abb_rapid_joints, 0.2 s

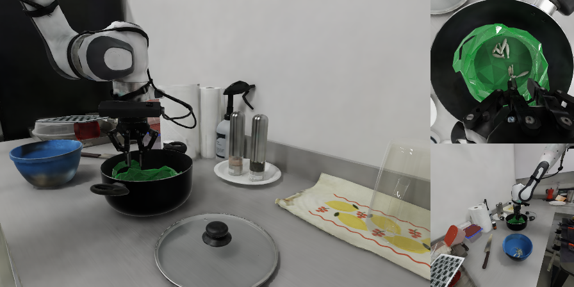R joints -15 29 18 -123 -16 149 -39, 564 36 109, -1 1 -100, -81 59 2, 26. Camera 239 -596 368, 68 68 -29, 71 -70 2
MoveAbsJ [-15.4,28.9,17.5,-122.6,-16.3,149.1,-39.4], vmax, fine, tool0;
g_MoveTo 26.4;

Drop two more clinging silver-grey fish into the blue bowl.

MoveAbsJ [-14.8,30.6,16.3,-121.5,-17.9,150.8,-39.2], vmax, fine, tool0;
g_MoveTo 26.2;
